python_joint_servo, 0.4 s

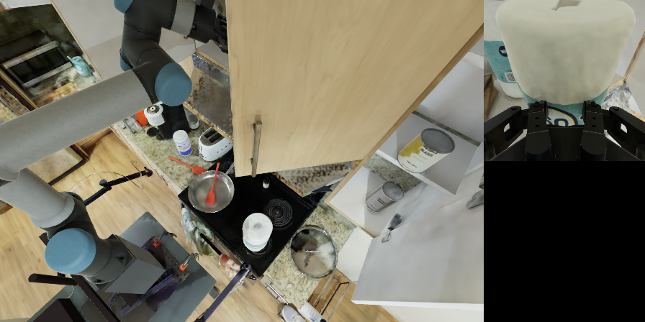R joints -192 -84 84 -148 -114 13, 671 -110 1111, 68 -56 -48, -63 -77 0, 37. Camera 228 -460 1444, 40 34 -85, 64 -76 0
arm.servo_j([-3.355, -1.471, 1.463, -2.585, -1.983, 0.235])
arm.gripper.move(0.037)

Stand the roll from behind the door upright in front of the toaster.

arm.servo_j([-3.346, -1.520, 1.496, -2.575, -1.990, 0.242])
arm.gripper.move(0.000)
